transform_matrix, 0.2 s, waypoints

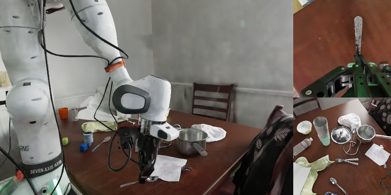R 223 -229 52, -21 10 -97, 54 84 -3, 6. Camera -122 -620 443, 69 70 -21, 71 -71 -4
matrix: -0.817 0.538 -0.207 0.223 0.530 0.842 0.097 -0.229 0.227 -0.031 -0.973 0.052; gripper: 0.006

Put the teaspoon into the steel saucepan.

matrix: -0.801 0.572 -0.177 0.221 0.560 0.820 0.119 -0.223 0.213 -0.003 -0.977 0.082; gripper: 0.000
